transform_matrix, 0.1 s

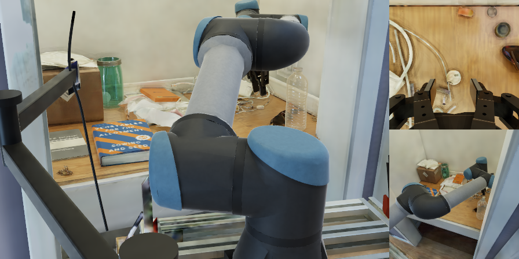R 858 -356 71, 1 -21 -98, -100 -7 1, 43. Camera -536 307 501, 89 -28 -36, -29 -96 0
matrix: 0.072 -0.997 0.009 0.858 -0.974 -0.073 -0.215 -0.356 0.215 0.006 -0.977 0.071; gripper: 0.043

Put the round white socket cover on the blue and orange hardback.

matrix: 0.072 -0.997 0.007 0.857 -0.974 -0.072 -0.214 -0.359 0.214 0.008 -0.977 0.049
